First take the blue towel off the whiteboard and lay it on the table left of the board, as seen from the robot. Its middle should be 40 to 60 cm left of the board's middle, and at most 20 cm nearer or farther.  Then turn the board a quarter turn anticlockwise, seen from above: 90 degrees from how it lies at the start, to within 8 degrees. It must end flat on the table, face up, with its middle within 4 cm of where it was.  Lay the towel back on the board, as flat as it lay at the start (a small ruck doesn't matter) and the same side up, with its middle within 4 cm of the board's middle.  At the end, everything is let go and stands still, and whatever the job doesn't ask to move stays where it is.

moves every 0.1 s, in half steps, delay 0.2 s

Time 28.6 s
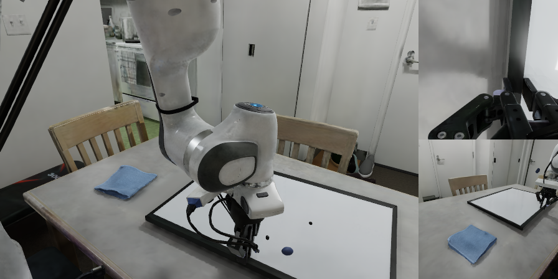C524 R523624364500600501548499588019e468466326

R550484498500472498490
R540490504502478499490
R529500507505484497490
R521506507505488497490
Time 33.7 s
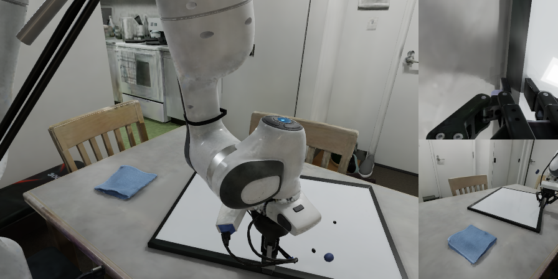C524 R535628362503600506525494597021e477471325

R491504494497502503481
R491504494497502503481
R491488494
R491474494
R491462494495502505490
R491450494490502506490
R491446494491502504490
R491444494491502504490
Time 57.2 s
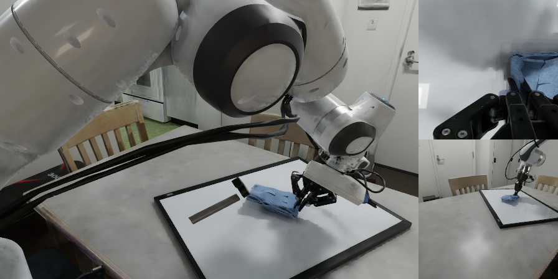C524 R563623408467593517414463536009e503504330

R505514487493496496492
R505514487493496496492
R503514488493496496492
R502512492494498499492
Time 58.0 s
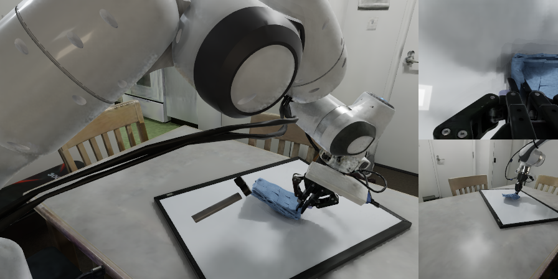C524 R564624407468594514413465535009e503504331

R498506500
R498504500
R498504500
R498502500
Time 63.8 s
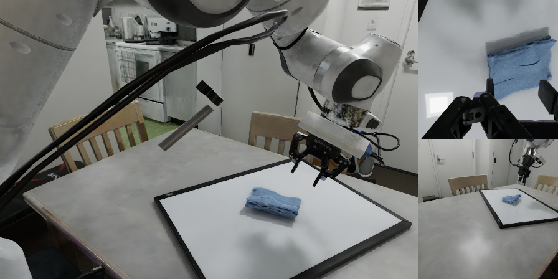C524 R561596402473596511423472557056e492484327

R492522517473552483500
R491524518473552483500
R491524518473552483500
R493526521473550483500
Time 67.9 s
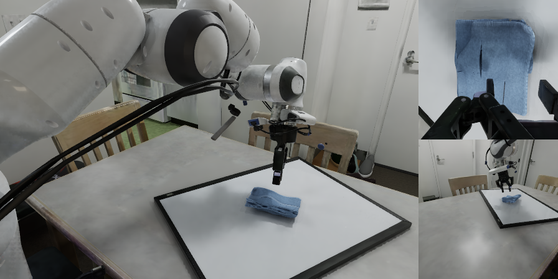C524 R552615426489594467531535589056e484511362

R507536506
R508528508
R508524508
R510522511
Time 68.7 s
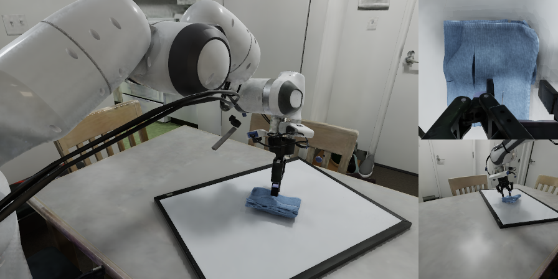C524 R551623424488593466530536588056e485515363

R508506508
R508504510
R508504510
R506504508
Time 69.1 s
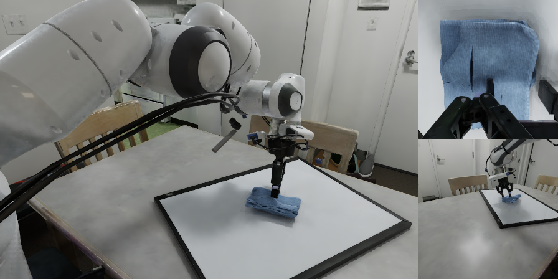C524 R551625425488593466530536588056e485516363

R503504505
R501504502
hold
hold
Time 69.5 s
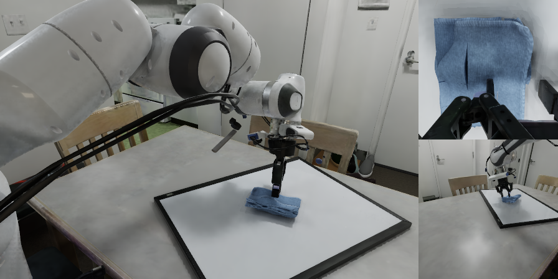C524 R552625426489594468531534589056e485516363

R500500500500500500460
R500498500500500500460
R500498500500500500460
R500498500500500500460
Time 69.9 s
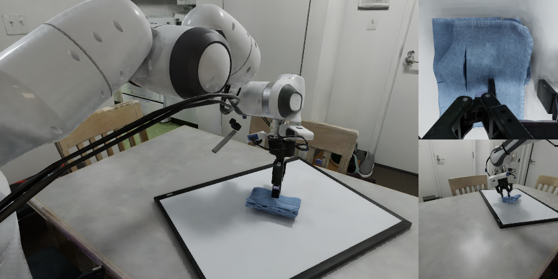C524 R552625426490594468531534589053e485516363

R500498498500500500466
R500498498500500500476
R499500498500500502485
R499500496500500502491
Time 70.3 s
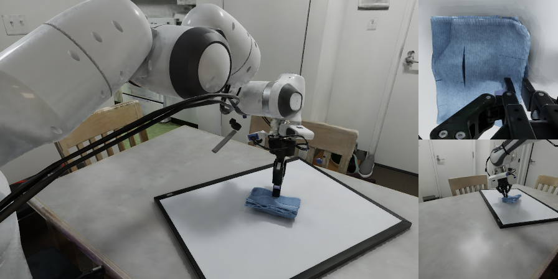C524 R552625426490594468531534589016e485516363

R499500498500500502491
R499500498500500502491
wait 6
R496458493
R493416488
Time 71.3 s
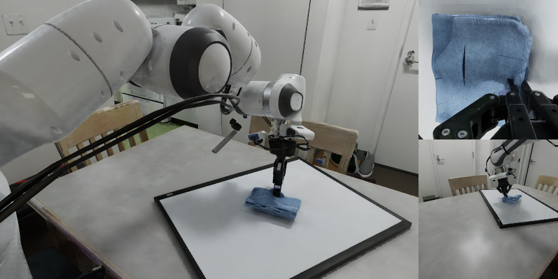C524 R552625426489594468531534589009e486516363

R490376481
R487346476
R478336462
R471340450
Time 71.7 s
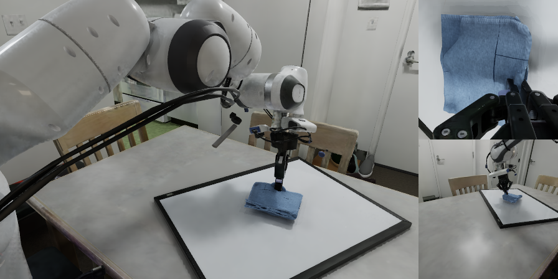C524 R553620425489594468532534589009e485514363

R463362425
R455382405
R451414389
R449438381
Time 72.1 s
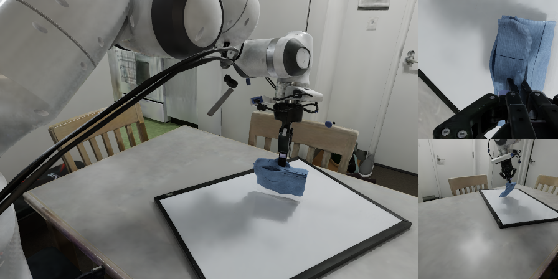C524 R553595421490594468533533588009e482498357

R454460394
R455474397
R456482395503494497491
R460486404503494497491
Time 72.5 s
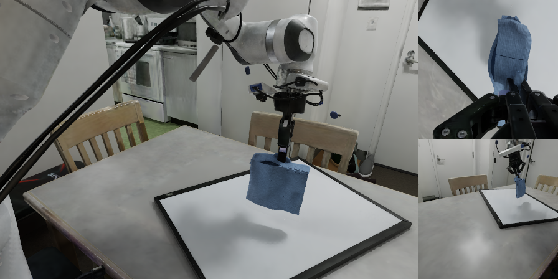C524 R548586408487593467532536588009e477484349

R457484399503494497492
R458482403505494497491
R461482408505494497491
R469482431505494497491
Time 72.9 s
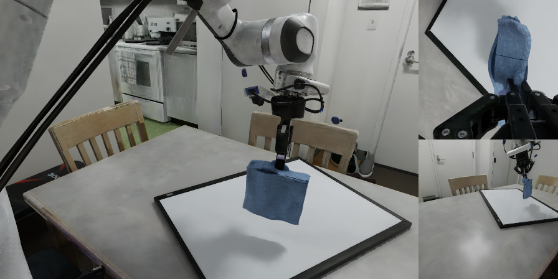C524 R544585396487593466532537587009e472476342

R471484440505494495491
R476486447505494495491
R477490451505494495491
R480490454505494497491
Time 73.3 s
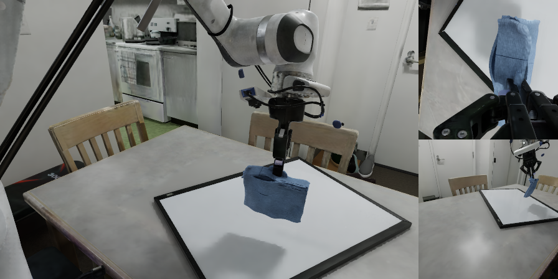C524 R541584387487593466532537587009e468470337

R483490459505494497491
R486490464507494498491
R488490466507494496491
R489490469505496495491
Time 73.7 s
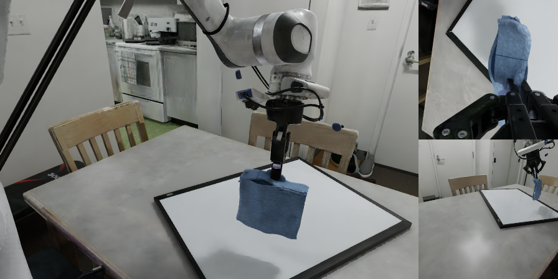C524 R539583382487593465532537587009e466468334

R487490468505496495491
R490492475505496497491
R491492479505494497491
R494494484505494497491
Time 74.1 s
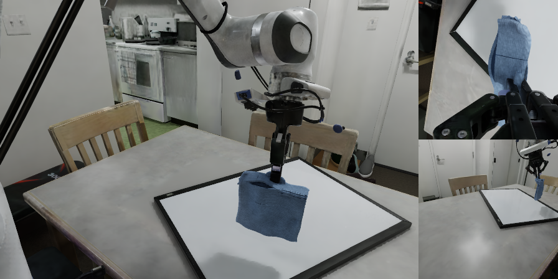C524 R538583379487593466532537587009e464466332

R495494488505494495491
R497494489505494495491
R497494489505496495491
R495494488505496497491
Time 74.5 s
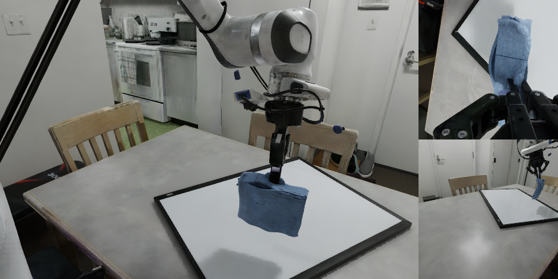C524 R538583378487593466532536588009e464466331

R494494490
R495496495
hold
hold
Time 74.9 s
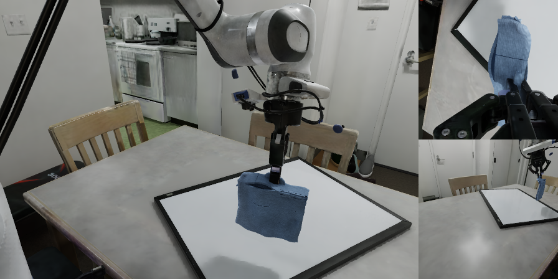C524 R537582377489594468531534589009e462464329

R503504503
R503504503
R503504503
R503504503
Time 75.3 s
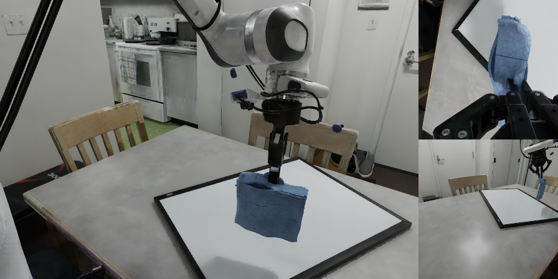C524 R536581376490594468530533589009e461463328

R503504503
R503504503
R503504503
R503504503
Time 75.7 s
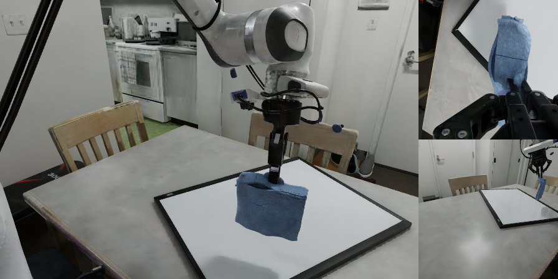C524 R536581376490594468530534589009e461463328

R505502503
R505500503
R505498503
R503498503
hold
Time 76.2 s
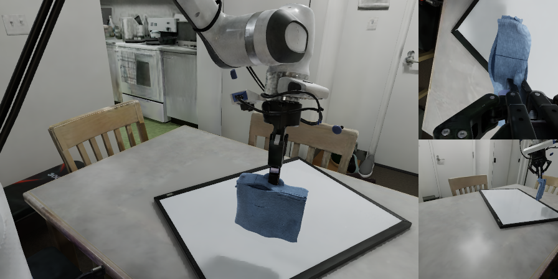C524 R537582376490594468530534589009e461464329

hold
hold
hold
hold
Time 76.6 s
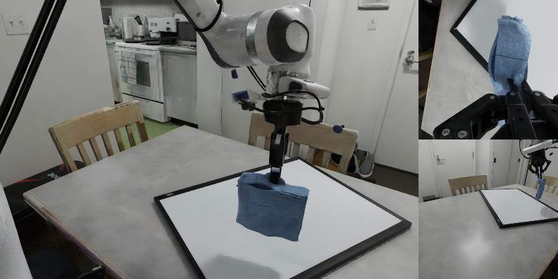C524 R537582377490594468530534589009e462464329

R503524513
R507550529
R510560535
R516572553
R519574566
R517562566
R520552579
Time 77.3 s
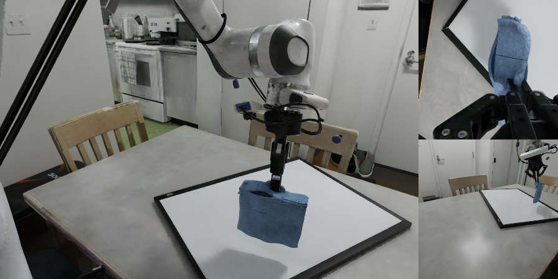C524 R539589380490594467529534589009e466468334

R523544590502506499491
R522534586502506499491
R521534590502508500491
R519536591500508502491
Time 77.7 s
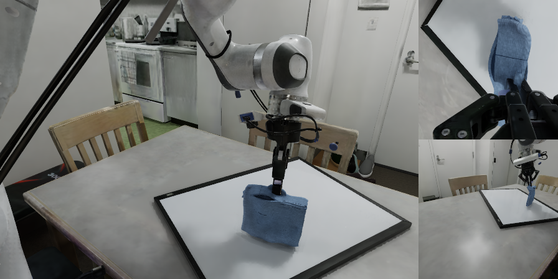C524 R543597389491594467528534590009e471474341

R515532582500508502491
R514540586500508502491
R516546588500508502491
R512542577501508504491
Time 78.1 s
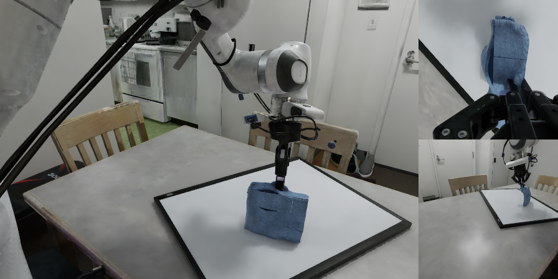C524 R547602400492594467528534590009e476482347

R512548579501508504491
R514554579501508504491
R510544568501508502491
R508550568500508502491
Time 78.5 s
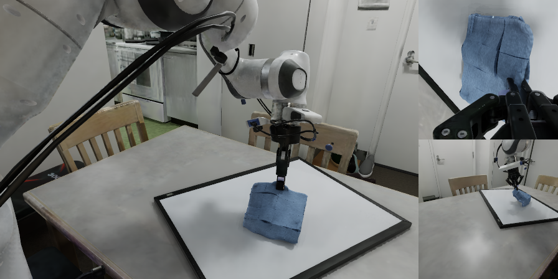C524 R550608410492594467528534590009e480492354

R507550563500508502491
R505548563501508502491
R502536550501508502491
R500530543501510504491
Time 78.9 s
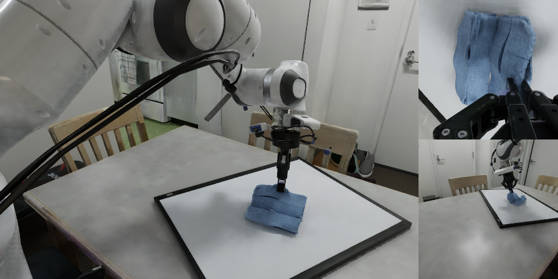C524 R553615417492594467528534590009e483502359

R499524539501510504491
R497520538501508502491
R495520538501508502491
R492518533501508502491
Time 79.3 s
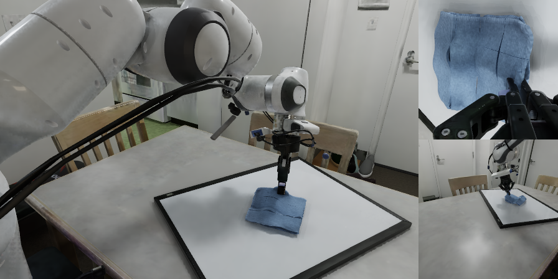C524 R554620421492594466528535590009e485510362

R492516531501508502491
R493516529501508502491
R491514529503508503491
R490512526503508503491
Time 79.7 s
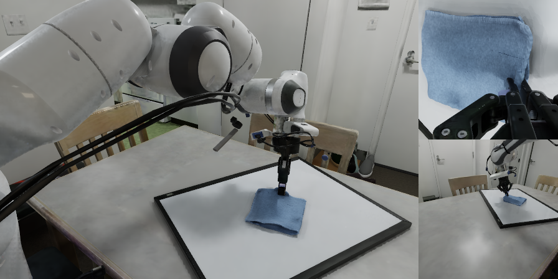C524 R556623424492594466528535590009e486516363

R489508522501508502491
R487506519501508504491
R486504517501508504491
R484504515503508503491
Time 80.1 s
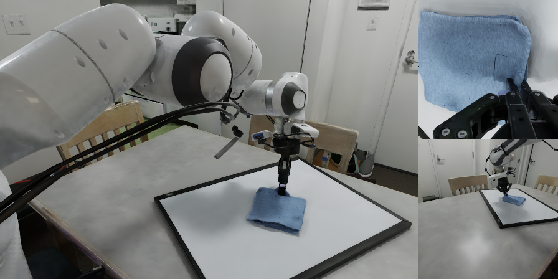C524 R557624426492594466528534590009e486520364

R484504515503508503491
R485504513503508503491
R485502511501506502491
R490502508
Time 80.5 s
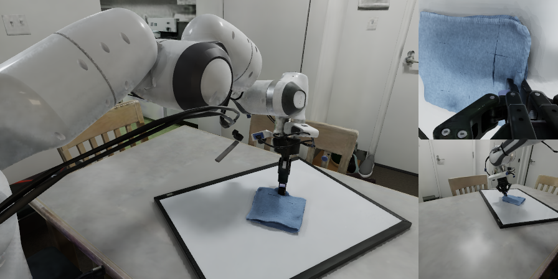C524 R557624427491594466529535589009e486522364

R493502504
hold
hold
hold
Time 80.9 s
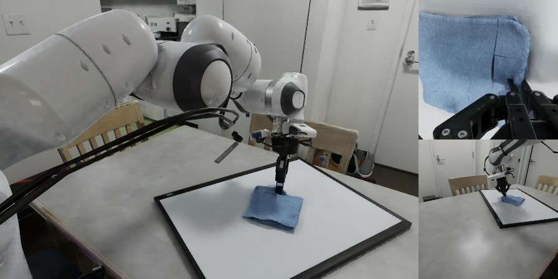C524 R555625428489594468531534589009e486522365

hold
hold
R500490498500500500540
R500482498500500500540
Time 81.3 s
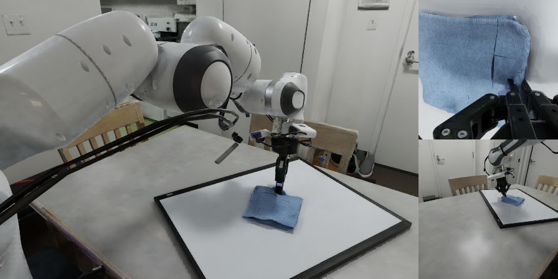C524 R555625428489594467531534589009e486523365

R501438502500500500540
R503394505500500500540
R496362485500500500540
R485344461502498500533
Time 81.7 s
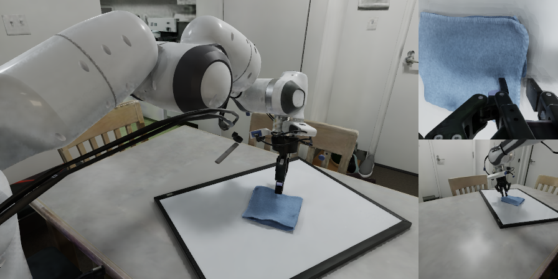C524 R555623429489594467531534589033e486521364

R473344434500498500524
R462350409500498502515
R465394413497498503506
R470436429
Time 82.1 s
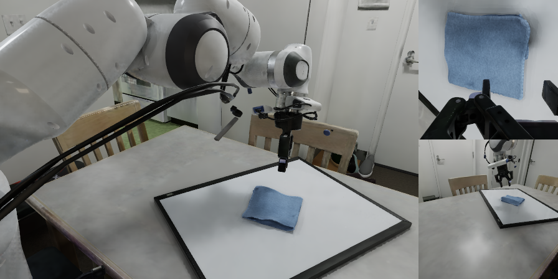C524 R556606429491595469532533589064e485512363

R478474447497494503500
R483496461497494503500
R491502471500494502500
R495500476
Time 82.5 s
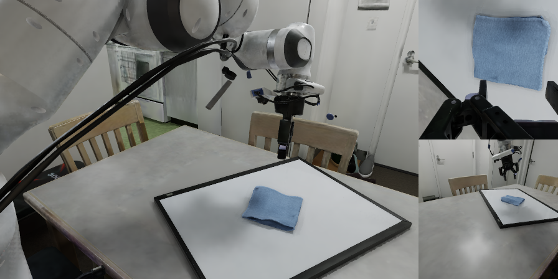C524 R552592421489594468533534588071e481497357

R495502480
R492506484
R493510488
R497510495
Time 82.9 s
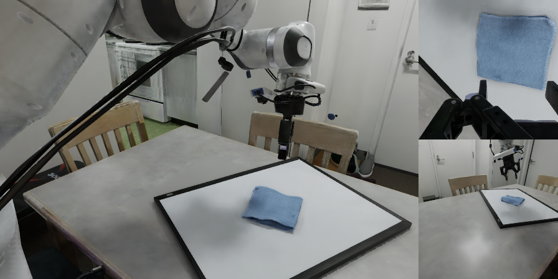C524 R552591419490594468531533589071e480494356

R500508500
R503502503
R505500503
R505500503
